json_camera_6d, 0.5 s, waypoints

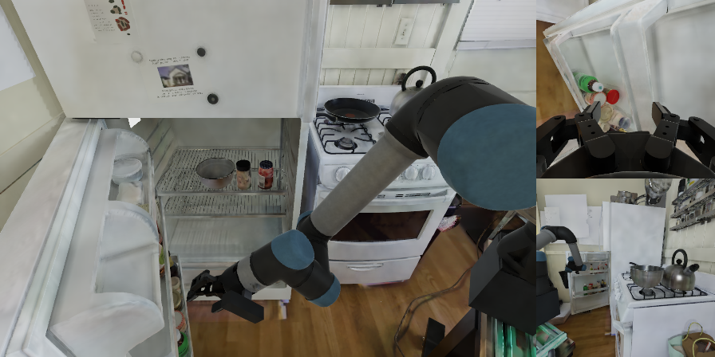R -152 294 630, -72 55 41, -69 -58 -43, 64. Camera 553, 0 -80 -59
{"arm": {"position": [-0.152, 0.294, 0.630], "rotation": [0.004, 0.596, -0.803, -0.689, -0.581, -0.434], "gripper": 0.064}}

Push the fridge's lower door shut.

{"arm": {"position": [-0.173, 0.328, 0.590], "rotation": [0.125, 0.589, -0.799, -0.693, -0.524, -0.495], "gripper": 0.065}}
